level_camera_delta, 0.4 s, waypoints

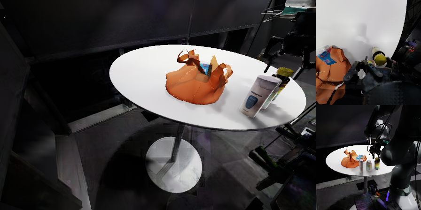R 401 163 383, -1 100 -1, 79 0 -62, 72. Camera 253, 2 62 78, 100 -4 0

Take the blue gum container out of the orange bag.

R476451531505557485508
